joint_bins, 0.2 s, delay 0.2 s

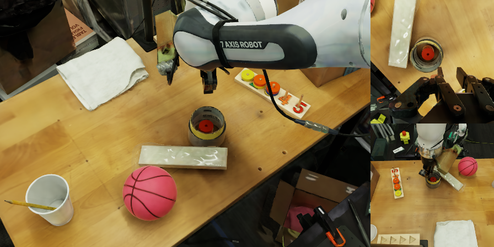R joints 5 3 -1 -118 -4 120 125, 558 21 157, -1 -5 -100, 87 -50 2, 27. Camera 95 401 876, 46 -32 -83, -57 -82 0

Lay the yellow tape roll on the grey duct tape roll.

128 128 128 128 128 128 128 83
